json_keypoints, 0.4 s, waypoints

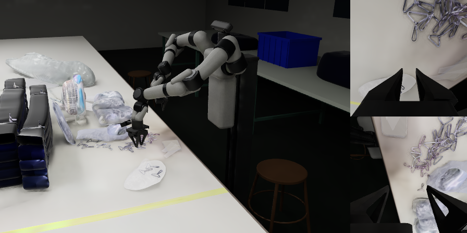R 306 -189 152, 0 -1 -100, 100 -3 0, 89. L 468 64 70, -2 0 -100, -87 -50 2, 31. Camera 857 1705 830, -31 -89 -34, -94 33 0
{"right": {"points": [306.1, -187.1, 272.1, 251.5, -187.3, 152.2, 360.4, -190.3, 152.1]}, "left": {"points": [470.9, 63.3, 189.9, 446.2, 50.9, 70.4, 490.7, 76.3, 69.5]}}

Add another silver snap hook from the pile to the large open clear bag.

{"left": {"points": [489.5, 0.7, 164.4, 464.0, -8.3, 44.7, 512.8, 9.0, 44.2]}}
